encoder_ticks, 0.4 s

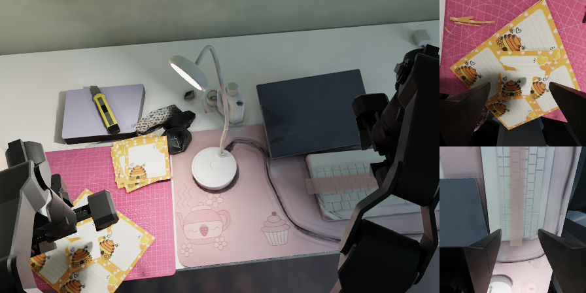R joints -31 118 108 -80 0 59, 339 -344 121, 0 -1 -100, -100 1 0, 52. L joints 19 97 64 -57 0 2, 275 227 48, 0 0 -100, 29 -96 0, 83. Camera 46 -23 773, 48 -5 -88, -11 -99 0
1690,3393,3280,1142,2049,2716,52,2261,3157,2776,1403,2051,2070,83

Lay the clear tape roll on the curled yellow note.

1690,3393,3280,1142,2049,2716,52,2112,3160,2852,1440,2027,2116,84
